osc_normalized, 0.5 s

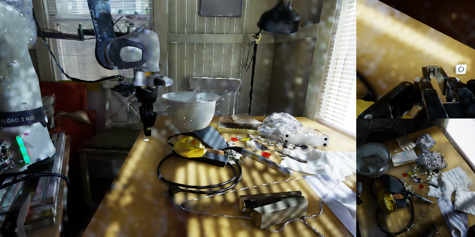R 358 43 60, -2 0 -100, -1 100 0, 17. Camera 151 -671 315, 40 88 -27, 91 -42 1

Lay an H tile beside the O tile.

[0.004, -0.002, -0.111, -0.003, -0.001, -0.001, 0.99]
